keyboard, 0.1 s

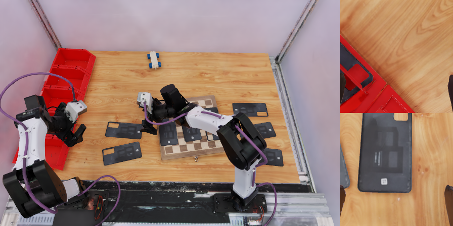R -99 889 467, -88 46 8, 7 -4 100, 91. L -370 877 407, 37 83 42, 70 5 -72, 91. Camera 992, 1 87 49, 100 -1 0

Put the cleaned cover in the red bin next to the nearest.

L> d9 f4 w4 i1 e4
